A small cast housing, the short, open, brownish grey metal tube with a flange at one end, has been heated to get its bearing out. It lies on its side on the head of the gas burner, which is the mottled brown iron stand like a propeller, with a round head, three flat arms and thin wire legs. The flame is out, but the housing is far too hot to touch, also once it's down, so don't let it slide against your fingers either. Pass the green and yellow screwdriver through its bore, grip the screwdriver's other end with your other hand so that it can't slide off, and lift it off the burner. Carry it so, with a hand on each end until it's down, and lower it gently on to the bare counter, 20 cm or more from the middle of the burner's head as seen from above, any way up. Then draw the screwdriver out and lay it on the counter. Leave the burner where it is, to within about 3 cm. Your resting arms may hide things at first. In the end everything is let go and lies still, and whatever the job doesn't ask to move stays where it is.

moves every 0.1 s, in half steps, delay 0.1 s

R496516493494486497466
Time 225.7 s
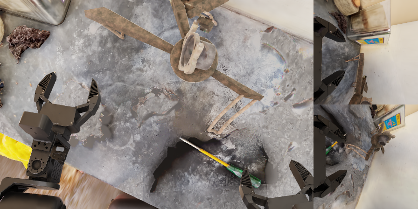C582 R551672249487559580599500516094e565605122 L442674301517528595599499483094e426634160

R495532486489472491466
R499538484486466488471e600498531
R496536484486466488486e601498539
R499536484486466488500
R496538484486466491500
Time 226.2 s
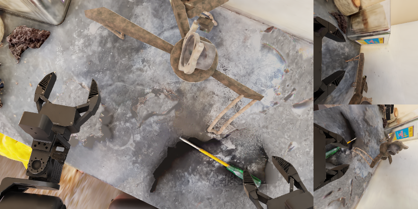C582 R549680245473568568591497540061e581605127 L442674301517528595599499483094e426634160

R497538486487466490500
R496538484487466490500
R495538483487466490500
R496538484486466488500
R496522490492480494500
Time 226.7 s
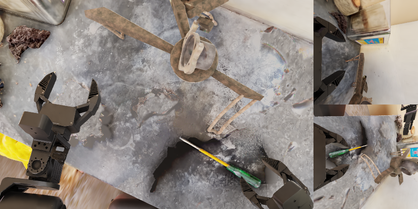C582 R548690241461578548574496567061e596605139 L442674301517528595599499483094e426634160

R496518493493482496500
R495524486492478494500
R500524492493480493500
R497514494494488497500
R499512496496490496500
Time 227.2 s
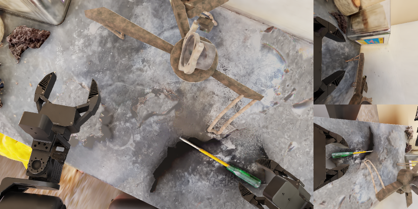C582 R547695238457583536561498579061e604606148 L442674301517528595599499483094e426634160

R499514493496488496500
R499514493494488497500
R497514494494488497500
R497514494496488496500
R500512494496490496500
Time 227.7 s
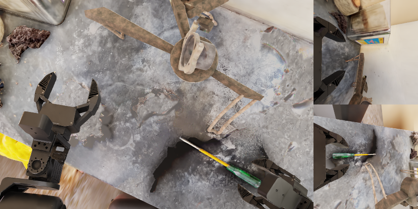C582 R547698237457586528553499585061e606606153 L442674301517528595599499483094e426634160

R500506497499494499500
hold
hold
hold
hold
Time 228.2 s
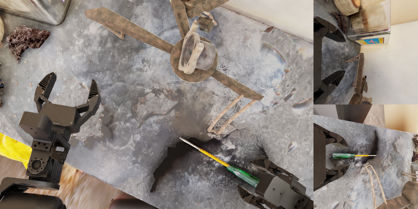C582 R547699237457586526550499587061e607606155 L442674301517528595599499483094e426634160

R500520497500500500491
R500534497500500500491
R500536497497500500493
R499528501
R499520501
R497516500
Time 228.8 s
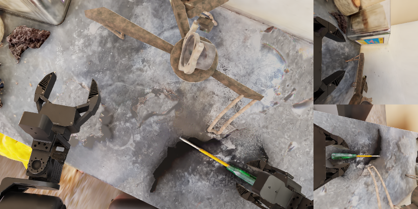C582 R547706236457587524550500587053e606609157 L442674301517528595599499483094e426634160

R499514501
R499514501
R499514501
R499514501
R497508503501500501460
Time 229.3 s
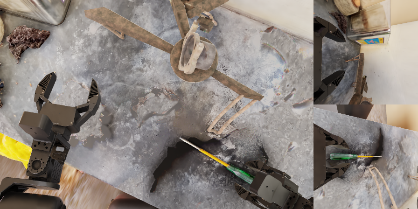C582 R547710236457587524550500587053e605610157 L442674301517528595599499483094e426634160

R499504501501500501460
R500500503500502500460
R499500501500502500476
R499500501500500500482
R499500501500500500481
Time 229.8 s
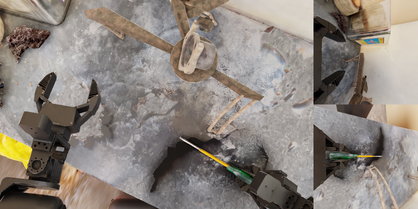C582 R547711236457587525550500587020e604611157 L442674301517528595599499483094e426634160

R499500501500500500481
R505468511 L523482500501512510460
R511438523 L545466501502524520460
R516420531 L557454504502528523460e432488519
R514420529 L559454504501530524460e427486526
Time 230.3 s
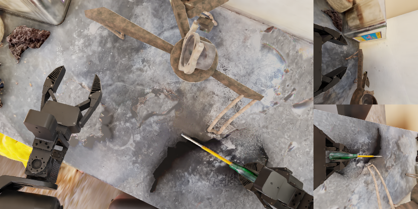C582 R548703238457587524550501587020e607608158 L447671301524529593596508473068e421633161

R514424526 L557454504502530523476
R514428526 L554458504504528521486
R508452517 L534472503503518514495
R510452519 L531472503503518514500
R511442520501500499490 L537474501501522518500
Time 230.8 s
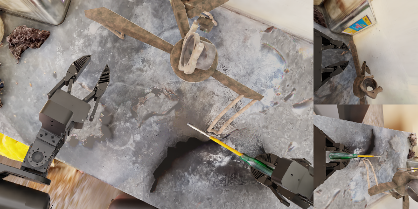C582 R551687244457587524550501587020e611603159 L458662301538534586585524453036e409630167

R511450523 L528474503503516514500
R511454523506498500490 L527476502503518514500
R518446527506496500490 L531478501501524518500
R515456527504498499490 L523476503503518514500
R516460531509496497490 L523478503503518514500
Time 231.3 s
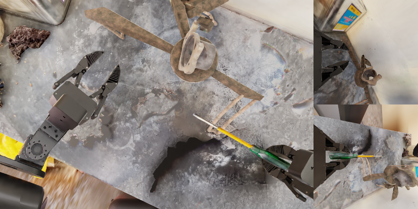C582 R554675250457586527549497587020e614600161 L465656301547539579571536440036e402628174

R521452539511494497490 L525482500500522520500
R518462533509496497490 L520480503503516514500
R521468536511494497490 L520480503503518514500
R526464547516490496490 L523486500501524518500
R526474539514494495490 L515482505504516516500
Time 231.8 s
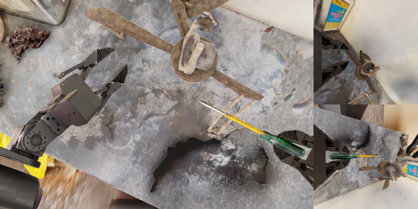C582 R559665259457584532544489589020e616598163 L471653301554547570553545429036e397625183

R526480541514492495490 L516486502503518517500
R532478553520490495490 L521486499501526521500
R526484539514494495490 L511486506503516514500
R525492537514494495490 L510488504503516514500
R527490551521488493490 L514492497500524520500
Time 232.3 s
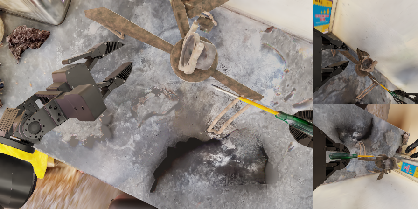C582 R565661269458581541537474589020e618595165 L475649301558554561534553422036e392621193

R536494557524488493490 L515484505502528523500
R534498556523488495490 L515486505504528524500
R522502531513494496490 L507492504503516514500
R519502529511496495490 L506492503503514511500
R516500531516492496490 L507496499501518516500
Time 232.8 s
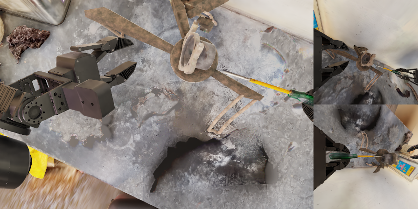C582 R571660281457575551527457586020e619595168 L478647301560563550508557418036e389615203

R522500534514492497490 L507492504503518514500
R514502520507496499490 L503494503501510507500
R511500517506498497490 L500498503500506508500
R508498517509496497490 L501500501500508508500
R510498519509496497490 L503496503501508507500
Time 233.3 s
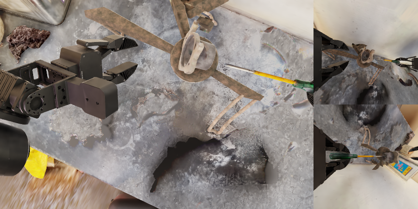C582 R575660287456571555522449583020e619595171 L479646301559568543493558419036e389613208

R510500516506496497490 L503498500501508507500
R510500516506496497490 L503498500501508507500
R510498516506498497490 L501500501500506506500
R508500514506498497490 L501498501500506506500
R504498510 L503498500501506504500
